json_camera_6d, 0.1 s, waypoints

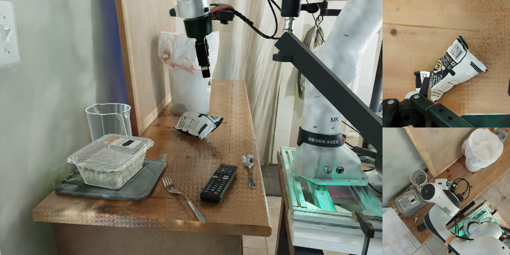R 48 -168 991, 22 85 48, -4 50 -87, 88. Camera 356, 0 -96 -29
{"arm": {"position": [0.048, -0.168, 0.991], "rotation": [0.975, -0.173, -0.142, -0.038, 0.496, -0.867], "gripper": 0.088}}

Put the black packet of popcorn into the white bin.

{"arm": {"position": [0.039, -0.143, 1.017], "rotation": [0.948, -0.053, -0.313, -0.256, 0.458, -0.852], "gripper": 0.088}}
